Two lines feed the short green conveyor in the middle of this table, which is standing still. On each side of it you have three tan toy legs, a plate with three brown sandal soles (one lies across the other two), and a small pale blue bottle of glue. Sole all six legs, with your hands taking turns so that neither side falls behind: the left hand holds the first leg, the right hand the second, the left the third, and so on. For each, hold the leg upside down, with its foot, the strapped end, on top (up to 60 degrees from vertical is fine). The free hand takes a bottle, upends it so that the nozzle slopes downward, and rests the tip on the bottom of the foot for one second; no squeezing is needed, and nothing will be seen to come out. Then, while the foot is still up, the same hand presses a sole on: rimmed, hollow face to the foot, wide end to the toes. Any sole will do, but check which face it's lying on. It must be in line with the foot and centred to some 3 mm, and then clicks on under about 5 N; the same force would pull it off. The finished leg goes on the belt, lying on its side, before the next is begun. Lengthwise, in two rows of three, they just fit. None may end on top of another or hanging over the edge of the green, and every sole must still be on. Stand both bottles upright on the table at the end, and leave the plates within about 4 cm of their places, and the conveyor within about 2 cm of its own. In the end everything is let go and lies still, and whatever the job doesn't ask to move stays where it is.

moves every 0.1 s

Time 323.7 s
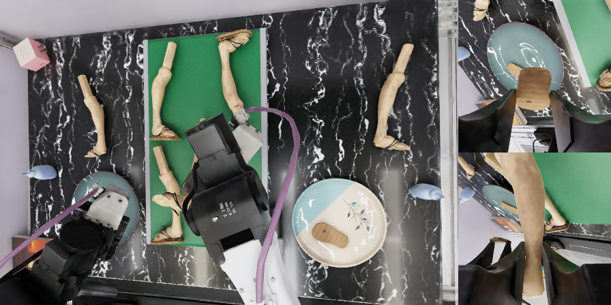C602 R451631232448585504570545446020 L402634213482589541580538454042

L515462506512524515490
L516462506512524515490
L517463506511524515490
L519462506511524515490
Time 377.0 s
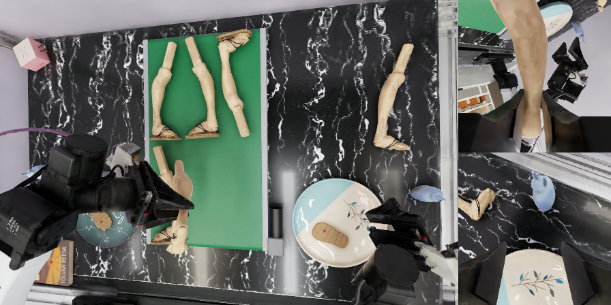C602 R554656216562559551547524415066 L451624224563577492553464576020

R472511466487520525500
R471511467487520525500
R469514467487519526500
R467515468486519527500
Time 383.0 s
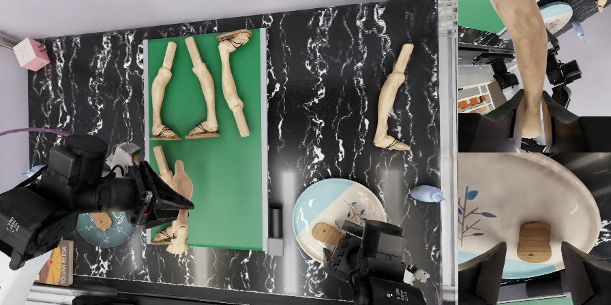C602 R524674198500600501463500407066 L451624224563577492553464576020

hold
hold
hold
hold
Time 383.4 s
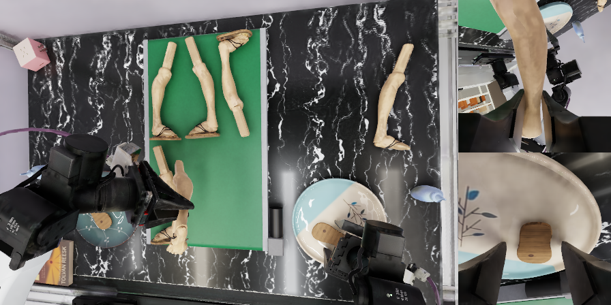C602 R524674198500600501464501407066 L451624224563577492553464576020

hold
R500501500
R500502500
R500501500500500500460
R500501501500500500460
R500500501500500500460
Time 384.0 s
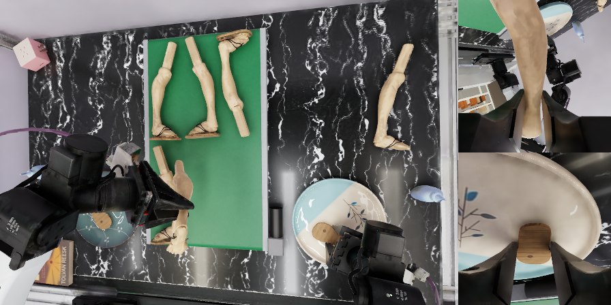C602 R524675198499600501464501407041 L451624224563577492553464576020

R500500501500500500460
R500500500500500500460
R500500501500500500461
R500488500
R500476500
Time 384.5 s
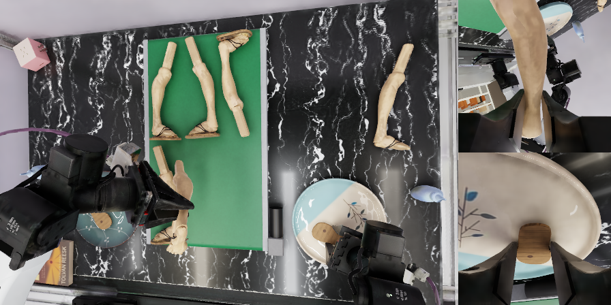C602 R524674197499600501464500407041 L451624224563577492553464576020

R495458501503494498490
R491442503506489497490
R482439502509482495490
R474444497508478494490
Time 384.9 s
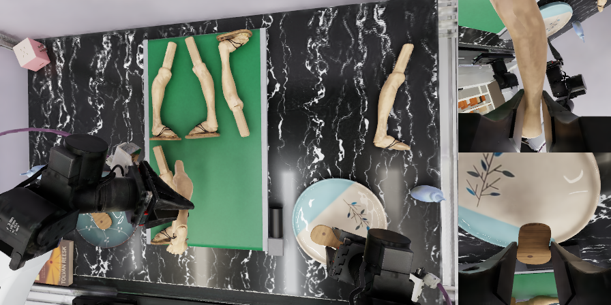C602 R521660200501600510474510404041 L451624224563577492553464576020

R469453493507475493490
R470457493507476492490
R470457496508476491490
R470456498510476491490
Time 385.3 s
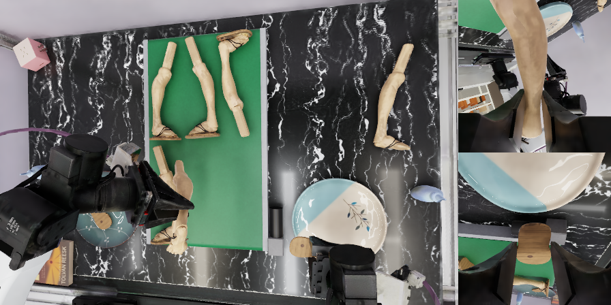C602 R509648199501598518500518402041 L451624224563577492553464576020

R469457500511477491490
R470458499511477491490
R470458500512477490490
R469457501513477490490
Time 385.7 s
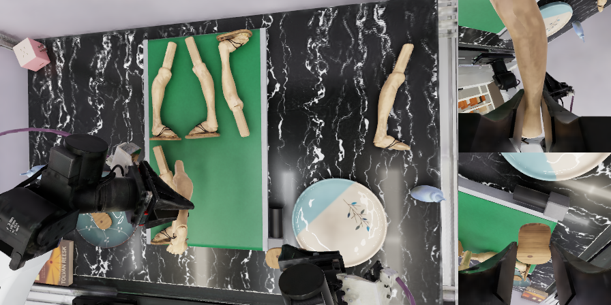C602 R497637198501596527526526407041 L451624224563577492553464576020

R469457502513477491490
R469458503513478491490
R470460504513478491490
R469462504513478490490
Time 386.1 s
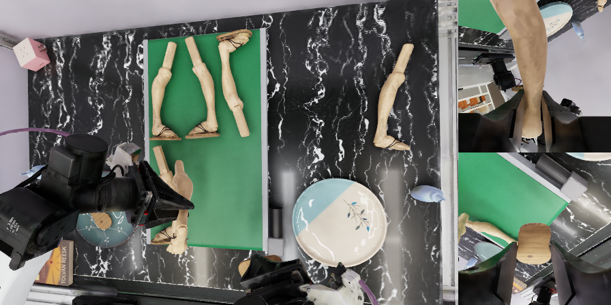C602 R487626198498593537546534418041 L451624224563577492553464576020

R468462504513477490490
R468461505514477490490
R468461505514477491490
R468461505514477491490
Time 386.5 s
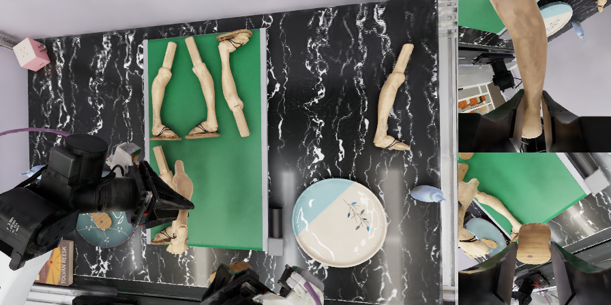C602 R473615198491588547569539439041 L451624224563577492553464576020

R467461506515477491490
R466461507515477491490
R465463508515477491490
R464464509514478491490
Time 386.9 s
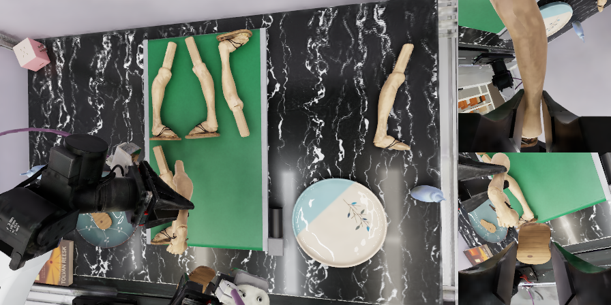C602 R461605200484583553583541462041 L451624224563577492553464576020

R475476510512484493490
R486488510509490494490
R497498509507495496490
R497497510507497498490
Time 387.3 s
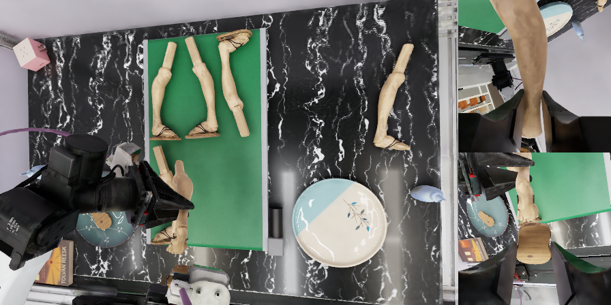C602 R456603201481582555589538474041 L451624224563577492553464576020

R495499512506498499490
R494499514507498500490
R494498514506499500490
R494498512506500500490
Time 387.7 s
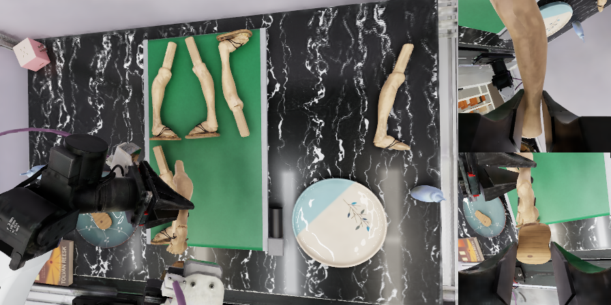C602 R455604202481581555590536478041 L451624224563577492553464576020

R495495510506500501490
R496493510506501502490
R497493509506501502490
R497493508505501502490
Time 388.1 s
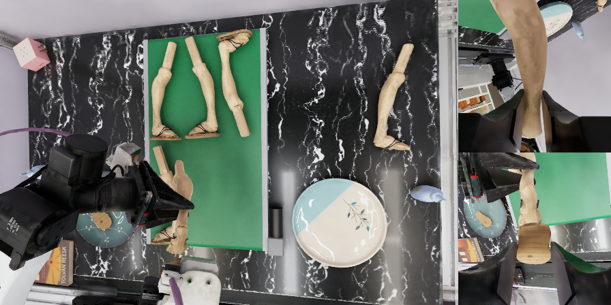C602 R454604203480581556590537479041 L451624224563577492553464576020

R498494507505501501490
R500495505504501501490
R500496503
R501497501
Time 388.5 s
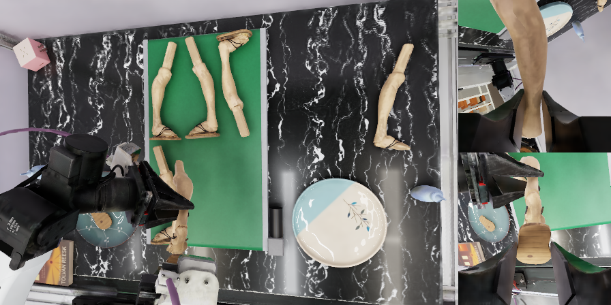C602 R453604204480579559590538479041 L451624224563577492553464576020

R501497499
R502497499
R501497498
R501497498
R501498498
R501498499
R501498499
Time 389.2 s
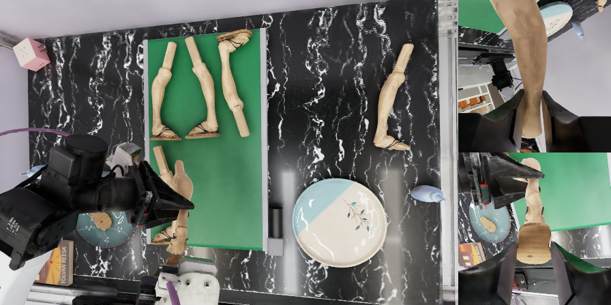C602 R454603204480578560590539479041 L451624224563577492553464576020

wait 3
R500504502498500501490
R500507505
R499509506498500502490
R498511506498499503490
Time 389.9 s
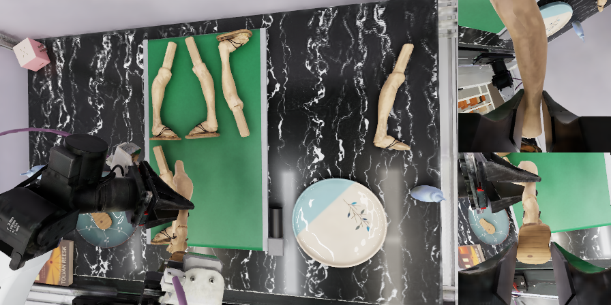C602 R455605206481578559590538478041 L451624224563577492553464576020

R496508503498498504490
R494505503499498504490
R493503504500498504490
R493504504500498503490
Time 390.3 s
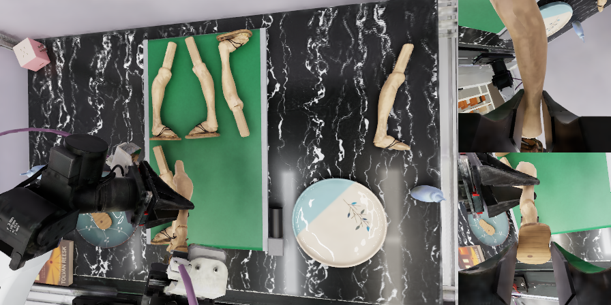C602 R455607207480578559589539477041 L451624224563577492553464576020

R494504503499498503490
R495502502499498503490
R495502501499498502490
R495502500
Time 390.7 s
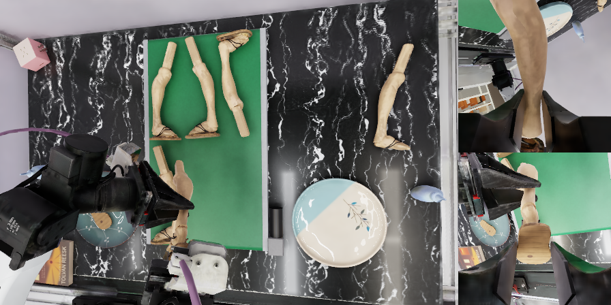C602 R455607208480578559589540478041 L451624224563577492553464576020

R495502499
R495502499
R496502499
R496503500
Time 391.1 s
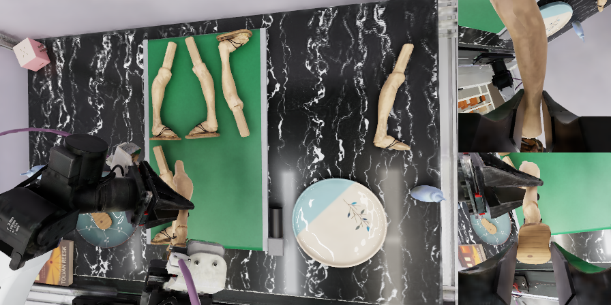C602 R454607208478578558589541479041 L451624224563577492553464576020

R498503500
R499502500
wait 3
R499503502
R499506504501500498490
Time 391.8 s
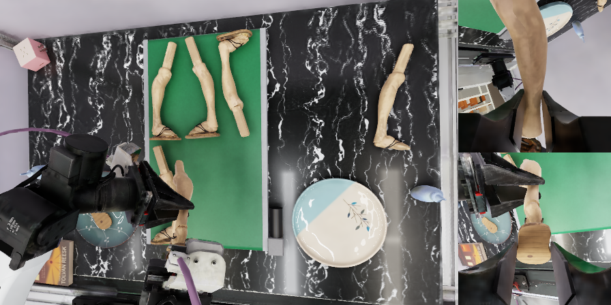C602 R453607207477578558589541479041 L451624224563577492553464576020

R498507505
R498508506
R498508508
R498510509
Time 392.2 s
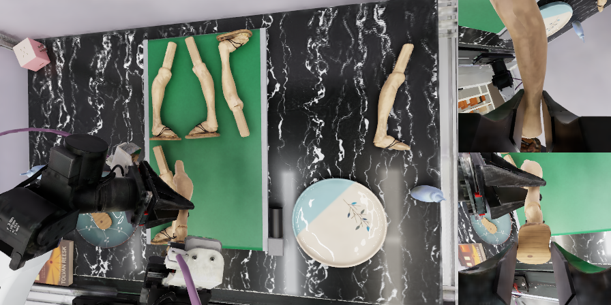C602 R453608208477578558589541480041 L451624224563577492553464576020

R499510508
R499510508
R498511508
R497512509
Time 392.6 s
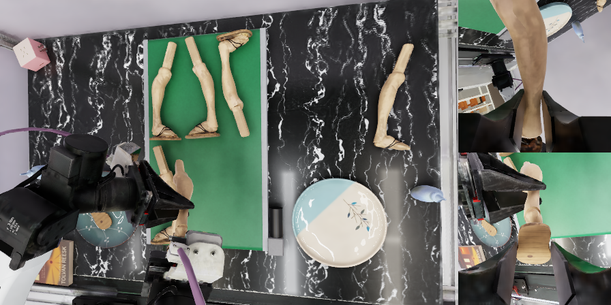C602 R453610210477578559589541480041 L451624224563577493554463576020

R497513510
R497512508
R497511508
R497511507 L499500497
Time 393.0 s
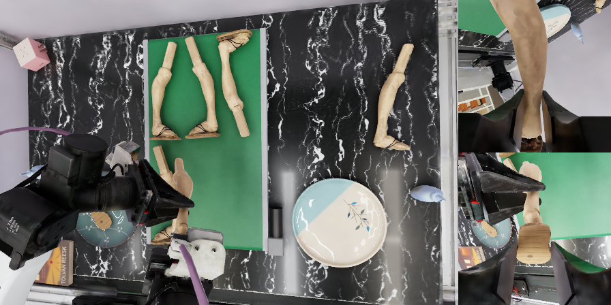C602 R453610210477578559589542480041 L451624224563577494553462576020

R497510507 L499500497
R497510507 L500500497
R497510506 L500500497
R497509505 L500500497
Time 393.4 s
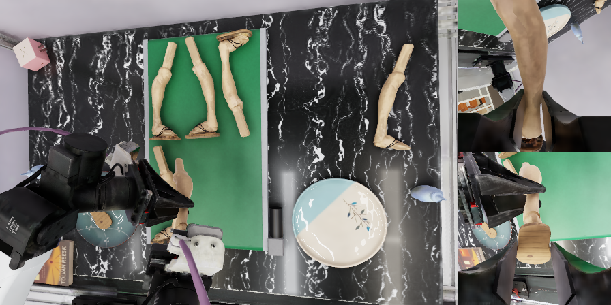C602 R452611211477578559589541479041 L451624224563578494553463576020

R498507503 L500499497
R500504502 L501499497
R500504501 L501499497
R501504501 L502498497
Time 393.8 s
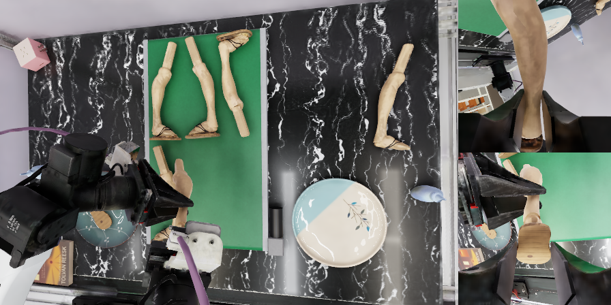C602 R452612212478578559589541480041 L451624224563578493553464577020

R501503501 L502498498
R501502501 L502497498
R501502501 L502497498
R501502501 L502497498
R501502501 L502497498
R501502501 L502497498
R501502500 L502497498
R501502500 L502497498
R501502500 L502497498
R501502501 L502497498
R502499498 L502497498
R503496495 L501497498
R503496496500501500523 L501497498
R504496497500501500523 L501497498
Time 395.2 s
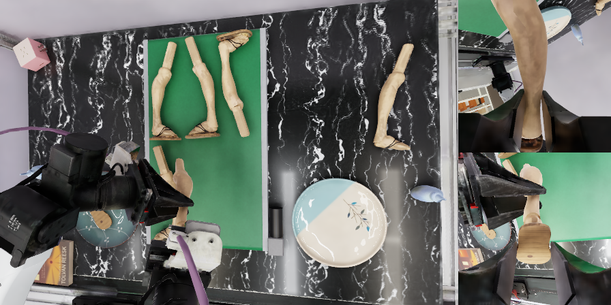C602 R452613212478578559589540480051 L451624223564577492553464577020

R504496497500501500522 L501497498
R504492495 L496501505502499502490
R504486495 L490504514505496504490
R504484495501501503500 L489505515505496504490
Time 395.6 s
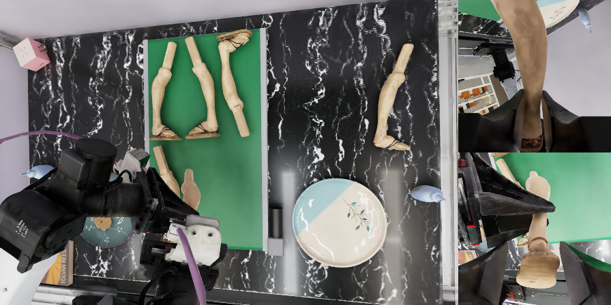C602 R452615212480579557590538479062 L454623219566574486555465576020

R504484495501501503500 L490505514505496504490
R506476488501501503500 L491505513505497504490
R508466481501501503500 L494504510504498503490
R522466482502500503500 L498502506503499502490
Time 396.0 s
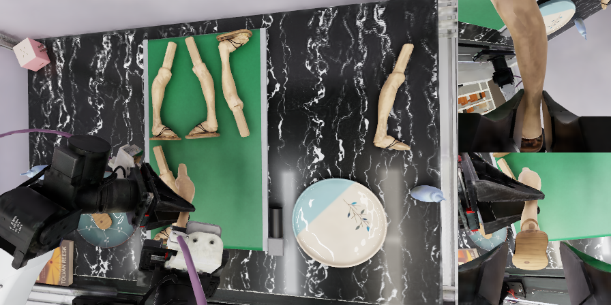C602 R453611211479579558590539479062 L452624222564577490554465577020

R534474485501500503500 L501500502
R537487489 L502499501
R540504497497498500500 L502501499502502502490
R536517503495496499500 L501503497503503504490
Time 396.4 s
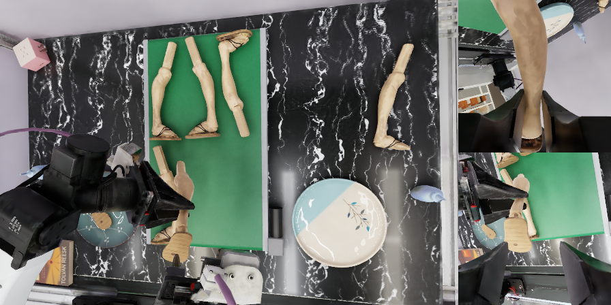C602 R465604209479576562588542478062 L451624224563578493554463576020

R535525507494494499500 L500506495504504505490
R521516507496493501500 L499509493501503505490
R517511509499492503484 L500512489501505508490
R517510510500491503484 L501513486502507510490
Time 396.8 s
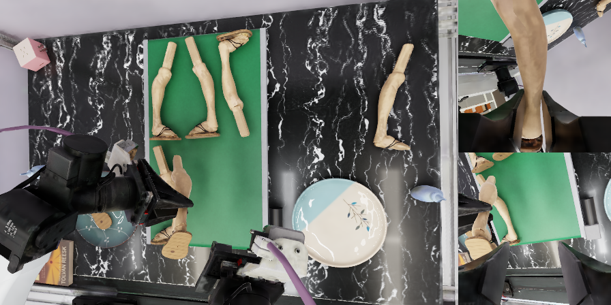C602 R476610212482580558589538475059 L450624225560580496556461573020

R525515513500492503488 L501515484503509513490
R519510511500493503500 L501513487502507511490
R516511513500492503500 L500517488502507512490
R516511515500491502500 L498524488501507514490
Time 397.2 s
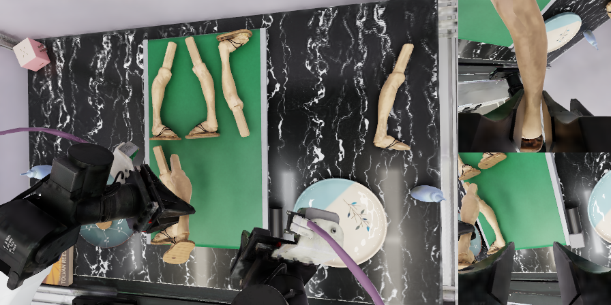C602 R486614216481580556590537476047 L451624222552585498565461566020

R522516518500491502500 L498526487502509516490
R517514515500493502500 L499524489501507514490
R515517516499492501500 L499526489501508514490
R515519519498492501500 L498530490501507516490
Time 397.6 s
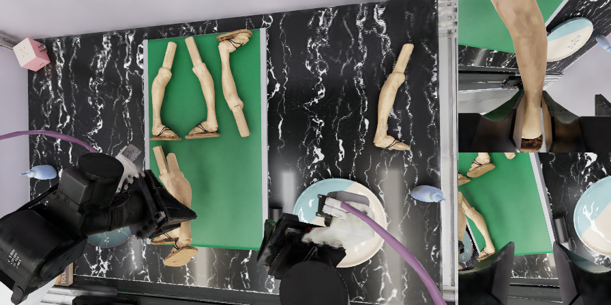C602 R495617220481581556591536478047 L451626219544590501573464559020

R521523523497492500500 L497532489502508518490
R517521519497494501500 L499529491500507515490
R516521519498493500500 L498529490500507515490
R516520520499492500500 L497529491501507516490
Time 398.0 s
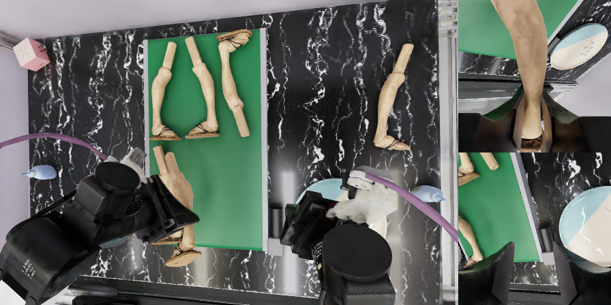C602 R504623226483583554592533478047 L451628218535594504580468552020

R521523524498492500500 L496531490502508518490
R517520520498493501500 L497528490501507516490
R517519522498493500500 L497529491501507516490
R516514524500492500500 L496529492502507517490
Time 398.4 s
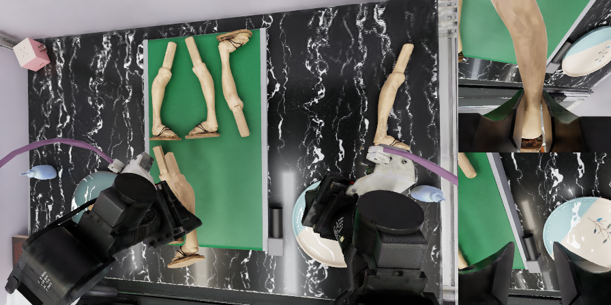C602 R512630231485586549593529478047 L451631215526596507586474545020

R521515530501492499500 L495531492503508519490
R516511525501494500500 L496529492501506517490
R518512526501494499500 L495529491502507517490
R518511527501494499500 L494529492503507518490
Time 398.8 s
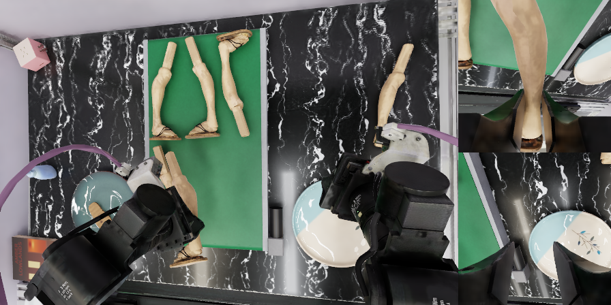C602 R520635236487588547595525479047 L451634214517598511590480538020

R523514532501493498500 L493530492504508520490
R517513525500495499500 L493528492502506517490
R519515524499495498500 L492531491502506518490
R520515525499494497500 L490533492502506520490
